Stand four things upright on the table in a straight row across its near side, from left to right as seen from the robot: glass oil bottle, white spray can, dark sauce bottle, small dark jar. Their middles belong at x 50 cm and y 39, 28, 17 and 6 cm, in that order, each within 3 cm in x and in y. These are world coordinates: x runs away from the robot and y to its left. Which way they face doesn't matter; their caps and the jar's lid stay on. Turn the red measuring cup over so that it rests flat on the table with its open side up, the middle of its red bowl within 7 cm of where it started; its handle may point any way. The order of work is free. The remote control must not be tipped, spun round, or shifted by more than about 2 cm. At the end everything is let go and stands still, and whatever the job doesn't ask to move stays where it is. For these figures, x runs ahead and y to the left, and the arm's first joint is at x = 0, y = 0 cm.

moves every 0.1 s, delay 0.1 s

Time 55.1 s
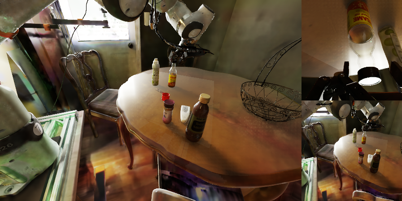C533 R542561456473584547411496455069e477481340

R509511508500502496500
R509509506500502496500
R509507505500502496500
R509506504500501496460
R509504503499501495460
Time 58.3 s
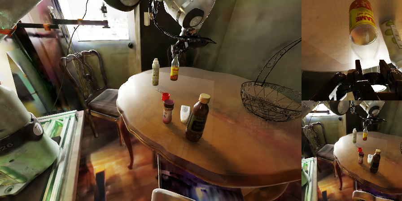C533 R543548456477586546410500456035e475476340

R500503502
R501502503
R502500504
R502500503
R502500503
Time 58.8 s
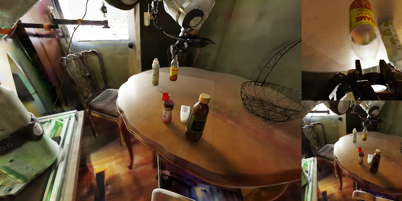C533 R543548456476585547410499456035e475475339

R503500503
R503501503
R503501503
R503501503
R503501503
R503501502
R502500502
R501500502
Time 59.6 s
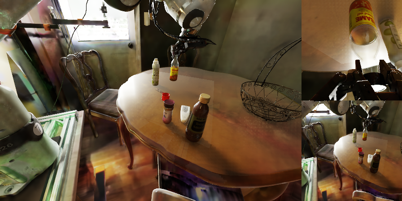C533 R543549456476585547410499457035e475476340

R500500502
R499500502
hold
hold
hold
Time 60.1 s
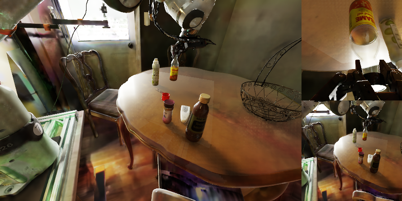C533 R543549457476585547410499457035e475475340

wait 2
R488500493
R476500488500498500490
R461500481500497500490
R450498472499495500490
R446495466498495500490
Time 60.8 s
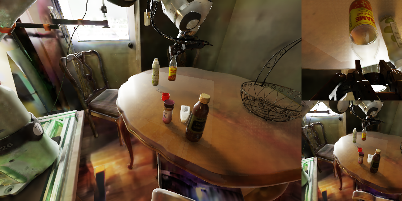C533 R536550457476584549411500455035e473469337

R443495461497495500490
R442496458497495499490
R441498457497496499490
R452499462497497499490
R452499461497497499490
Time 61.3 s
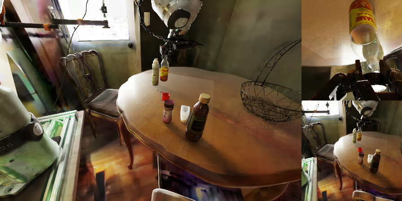C533 R522548451473583548413500451035e469457330

R451499462497496499490
R447499461498496499490
R456499466498497498490
R455501465497497498490
R454503464497497498490
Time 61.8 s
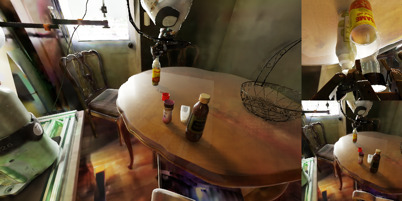C533 R508548444471583547415499448035e463447325

R454504464498496498490
R457511466498497498490
R463516467498497497490
R471517471497498498490
R480519476498498498490
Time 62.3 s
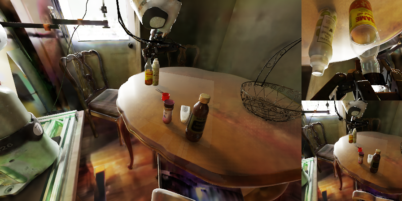C533 R495552438469583546417499445035e457441322

R487518481
R491516484
R492514487
R493511489
R493510491
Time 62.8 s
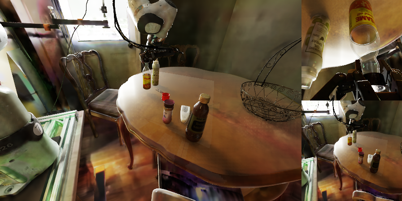C533 R493557435470584545417500444035e457441322

R494511492
R494512492
R494511492
R494510492
R494508492
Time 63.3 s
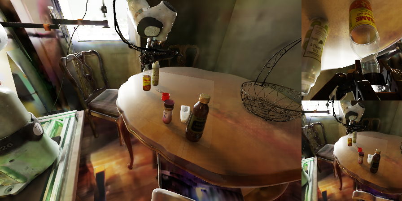C533 R493560435470584545417500444035e458442322

R494506492
R494505492
R494504492
R494503492
R495503493
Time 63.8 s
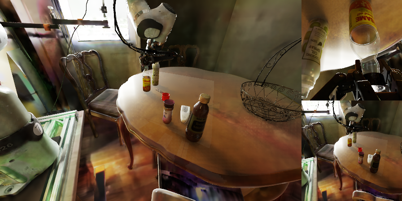C533 R492562435469584545417500444035e459443322

R496501494
R498498495
R499497497
R500496498
R500497499
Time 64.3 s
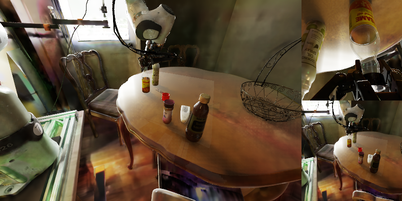C533 R492562433470584544417500444035e459442322

R500498499
hold
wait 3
R500503501
R499505501
R500505501499501500528
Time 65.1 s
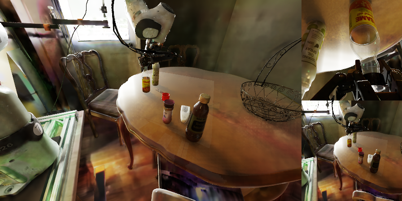C533 R491562433470585544418500443035e458442322

R500505501500501500528
R501504502500501500528
R501504502500501500520
R500504502500500500510
R500504502
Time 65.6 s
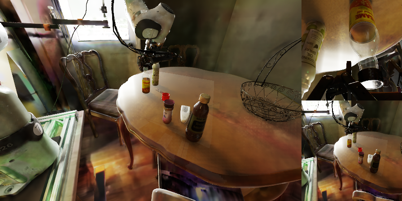C533 R492562433470585544417500444063e458442322

R500504502
R500504502
R500504502
R500504502
R500503501
R500502501
R504491496
R508481491
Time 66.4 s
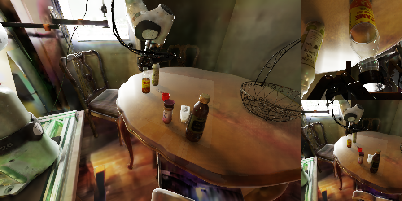C533 R491563433470585544417500444063e458441321

R514468488
R517457485499500500500
R520454492497500500526
R522455501495499499526
R523466514493499498523
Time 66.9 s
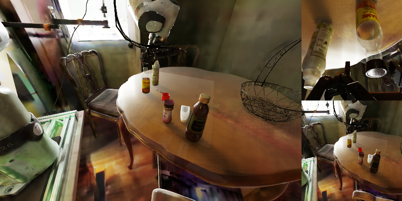C533 R499551433473585544417502445080e456440321

R525478524491499497513
R523488527491500498500
R524496533491500498500
R526501534491500499500
R527503533491500499500
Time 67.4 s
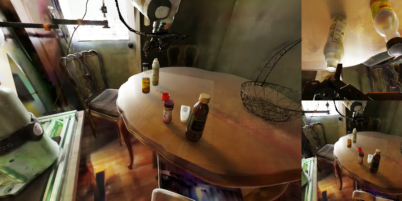C533 R506545444478590538417503444088e457444326

R524503526493500499500
R522502521493500499500
R520501517493500499500
R519500514493500499500
R517499512494501499500
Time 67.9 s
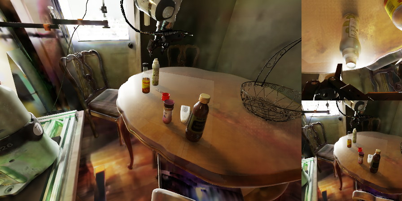C533 R511546453479592534417502444088e461451334

R516500509494501499500
R514500505495501500500
R513500503495501500500
R513500502495501499500
R513500502494500499500
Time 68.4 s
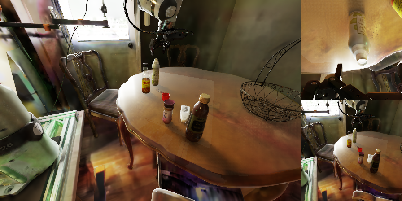C533 R513546457480592533417502444088e463455337

R512500501494500499500
R510500500495501499500
R510500497495501499500
R509500494495501500500
R508500493495501500500
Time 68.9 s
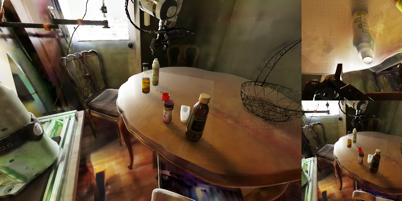C533 R514546459480593532417501444088e463458340

R508499493496501500500
R507500493496501499500
R506499494496501499500
R503500496
hold
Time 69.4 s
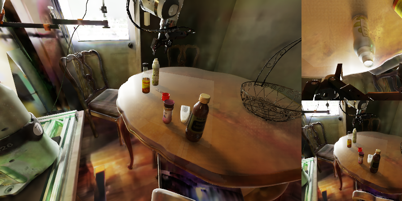C533 R516546457481594528417500444088e464459340

hold
hold
hold
hold
hold
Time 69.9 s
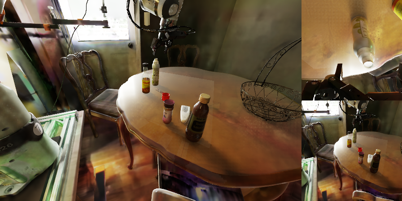C533 R516547457481594527417499444088e464460341

hold
R499514504
R498528507
R497536510
R497542514
R497544517
R498538517
R499532516503501499500
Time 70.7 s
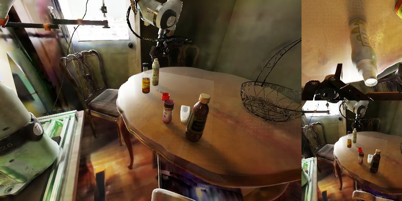C533 R513562460479594526417497444088e465465344

R501523514503501499500
R502515511503501499500
R503508509502501498500
R504504508502501498500
R504502507502501498460
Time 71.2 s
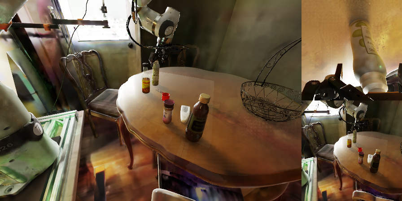C533 R512567462479594526418497444088e466469346

R504501506502501498460
R504501505502501498460
R504501505502501498460
R503501505502501498460
R503500505502501498460
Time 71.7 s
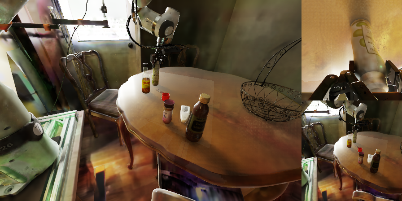C533 R512568462480594527417498444052e466470347

R503500504502501499460
R502500502502501499460
R502500502501501499460
hold
hold
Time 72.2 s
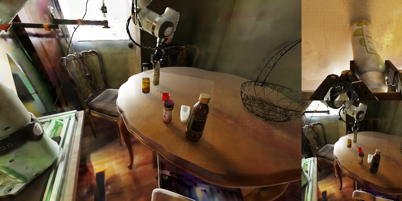C533 R513568464481594528417500444052e466469347

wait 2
R498490496
R496480493
R496467493
R495454492
R494453491
R492456490
R490469489498499503490
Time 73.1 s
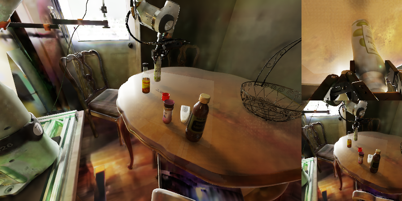C533 R515556465484594530416503445052e465466346

R489481489498499504490
R489489489498499504490
R489492490498499504490
R490492490499499504490
R491490491499499504490
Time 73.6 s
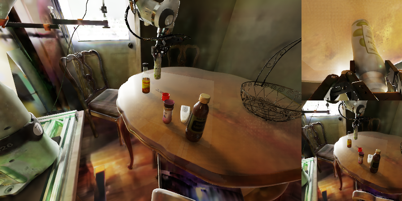C533 R514555464484594529417503445052e464464345

R492490492499499504490
R493490495500499503490
R494493498
R496498500
R498501500
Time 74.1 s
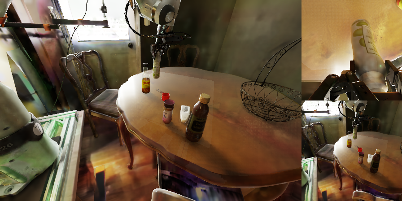C533 R512552462481594528417499445052e464462343

R500503501
R502503501
R502501502
R503501503
R502501503
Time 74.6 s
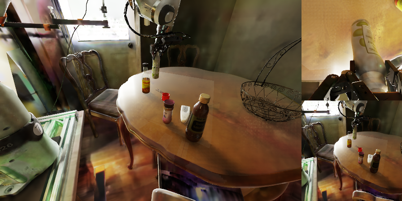C533 R511553461480594528417499444052e463462343

R502501503
R502501503
R502501503
R502501503
R502501503
R502501503
R502501503
R502501503
R502500503
R501500502
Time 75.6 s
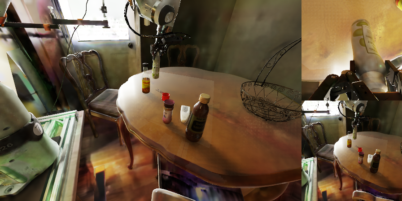C533 R512553461481594528417500444052e464462343

hold
hold
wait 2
R501500488500503500490
R504500475500506500490
R506500460499509500490
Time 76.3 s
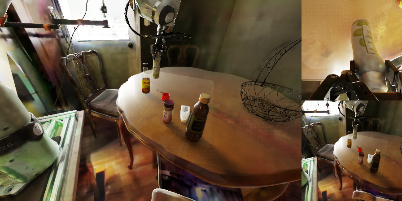C533 R513553462481594530416500445052e464461342

R506499445498511500490
R504496441498511500490
R499494437497512500490
R494494435497513499490
R491495435497513499490
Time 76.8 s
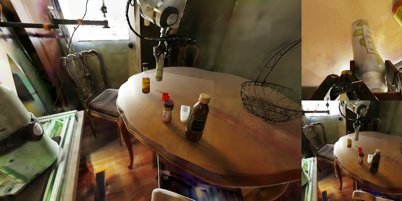C533 R518553446484593533410500457052e462452333

R485496434497514499490
R481497433497514499490
R478497434496514500490
R473497435496514500490
R469496436497515499490
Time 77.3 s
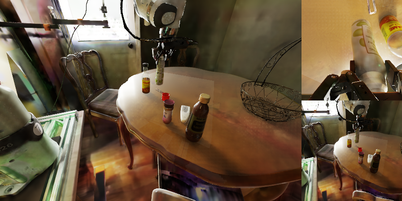C533 R516553429489593535404499471052e454441324

R467496438497515499490
R465500438497515499490
R466504439497514499490
R472505448497512499490
R477511456497509499490
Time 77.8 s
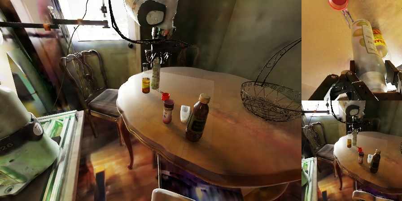C533 R507555414493593536401499485052e445433318

R481515464497507498490
R485516471497506499490
R488517477498504499490
R491515483498503499490
R493513487
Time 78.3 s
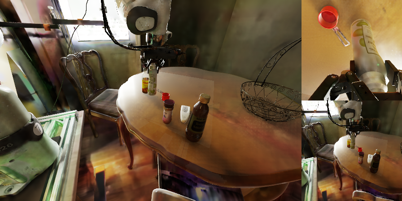C533 R504560408495594535401499489052e442431317

R495512490
R495510491
R495510492
R495511492
R495510493
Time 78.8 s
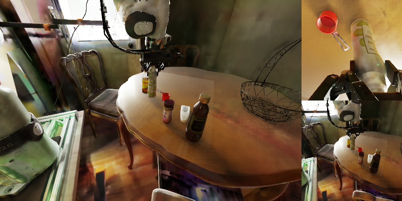C533 R504563407496594535400499490052e444432318

R495509493
R495508493
R495506493
R495505493
R495504493
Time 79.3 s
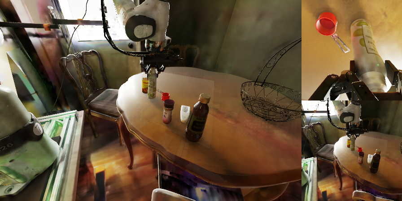C533 R504565407496594535400499491052e445433318

R495503493
R495503493
R495502493
R495502493
R497501494
R499499495
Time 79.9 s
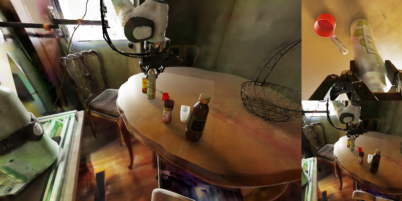C533 R503566407496594534400499491052e445433318

R500497496
R501497497
R500497497
R500498498
hold
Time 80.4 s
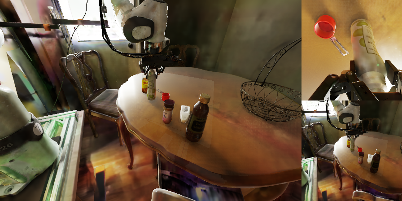C533 R503566406497594534400500491052e444432318

hold
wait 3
R500503501
R500505501
R500505501500500501531
R500505501500500501531
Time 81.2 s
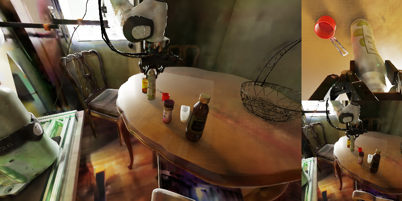C533 R503566405497594534400500490056e444432317

R500505501500500501531
R500504502500500501522
R500504502500500501513
R500504502
R500504502
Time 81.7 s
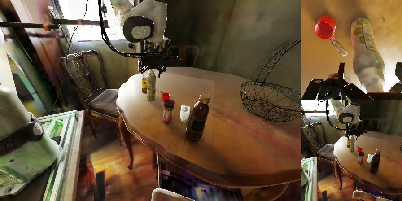C533 R503566405497594534400500490082e444432318

R500504502
R501504502
R501502502
R502501502
R502500502
